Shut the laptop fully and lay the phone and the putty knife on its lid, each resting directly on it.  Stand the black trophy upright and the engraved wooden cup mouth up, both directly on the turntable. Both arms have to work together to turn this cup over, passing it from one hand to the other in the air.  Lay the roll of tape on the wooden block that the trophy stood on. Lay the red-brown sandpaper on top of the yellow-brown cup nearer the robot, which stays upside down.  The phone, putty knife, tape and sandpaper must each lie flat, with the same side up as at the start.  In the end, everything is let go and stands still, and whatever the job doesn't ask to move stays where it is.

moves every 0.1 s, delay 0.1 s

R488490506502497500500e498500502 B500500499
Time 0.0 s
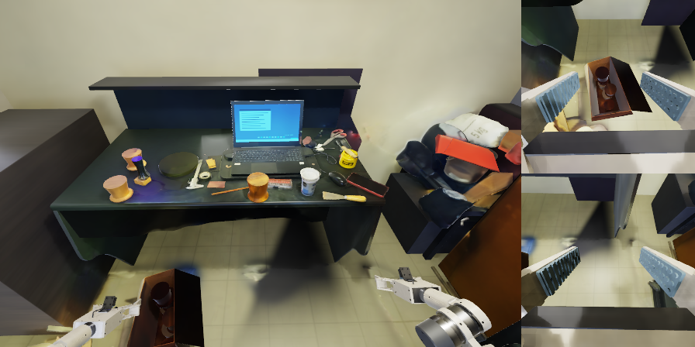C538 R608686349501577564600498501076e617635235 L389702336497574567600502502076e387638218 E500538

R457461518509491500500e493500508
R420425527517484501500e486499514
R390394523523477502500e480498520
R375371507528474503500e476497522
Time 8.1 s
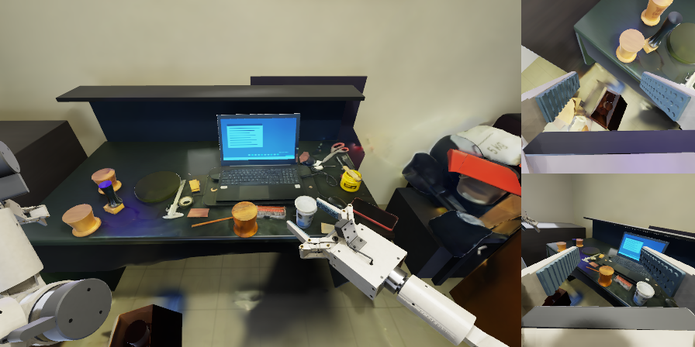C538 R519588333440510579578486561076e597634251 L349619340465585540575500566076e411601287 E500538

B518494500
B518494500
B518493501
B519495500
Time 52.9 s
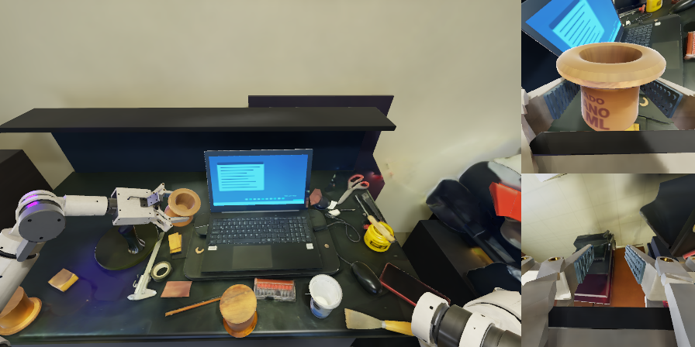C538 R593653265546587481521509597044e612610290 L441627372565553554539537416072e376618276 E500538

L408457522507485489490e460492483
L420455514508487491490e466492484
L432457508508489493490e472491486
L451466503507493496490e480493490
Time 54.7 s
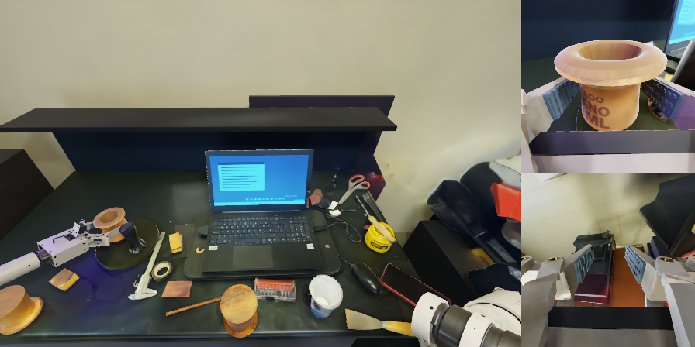C538 R593653265546587481521509597044e612610290 L381655376545530584588500453072e378633254 E500538

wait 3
L500500501
L500501502499500501490
L501502502
L501501502
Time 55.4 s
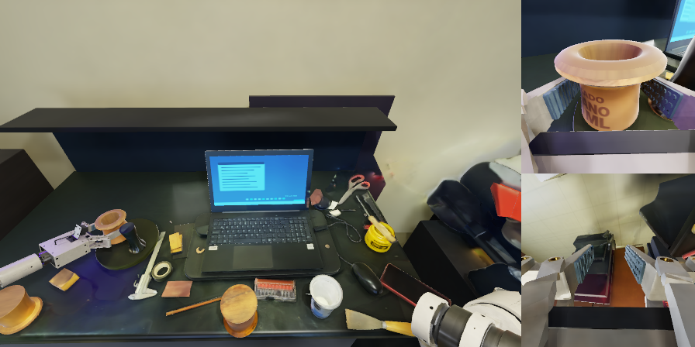C538 R593653265546587481521509597044e612610290 L381656376545531584588500453072e378633254 E500538

hold
L500501500
L500502500
hold
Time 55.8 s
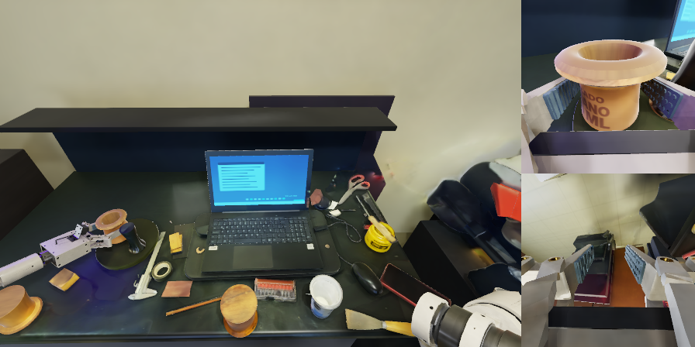C538 R593653265546587481521509597044e612610290 L382656377545531584588500453072e378633255 E500538

L500502500
L500502500
L500502500
L500502500
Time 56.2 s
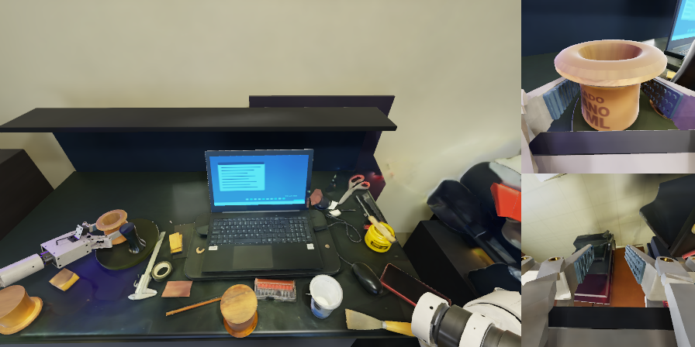C538 R593653265546587481521509597044e612610290 L382657377545531584588500453072e378633255 E500538

L500502500
L500502500
L500502500
L500502500
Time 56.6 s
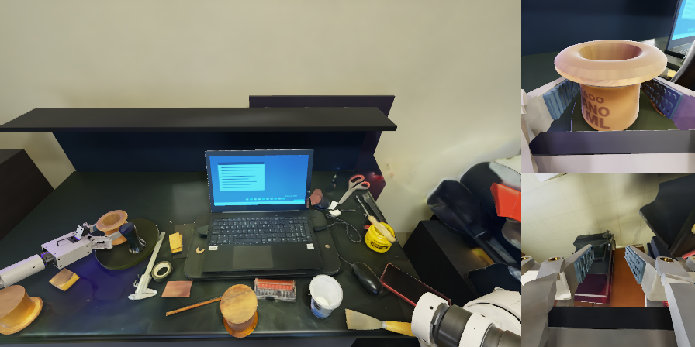C538 R593653265546587481521509597044e612610290 L382658377545531584588500453072e378633255 E500538

L500502500
L500500500
hold
hold
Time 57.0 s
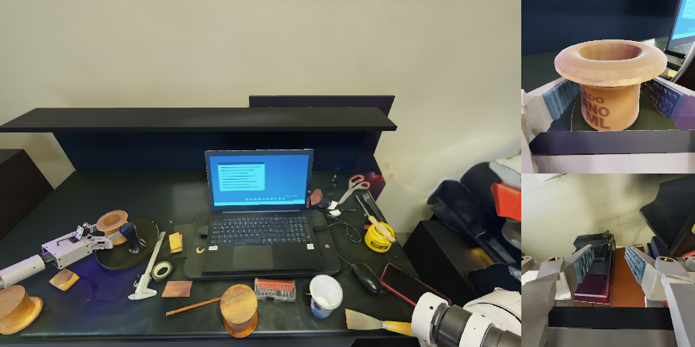C538 R593653265546587481521509597044e612610290 L382658377545531584588500453072e378633255 E500538

hold
L500501500500500500514
L500500500500500500505
hold
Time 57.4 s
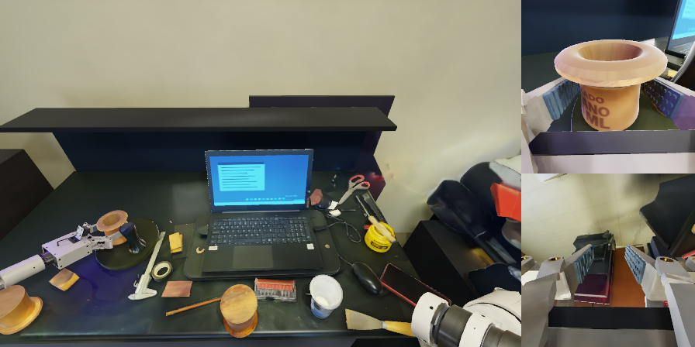C538 R593653265546587481521509597044e612610290 L382658377545531584588500453074e378633255 E500538

hold
hold
hold
L497498495
L494496490
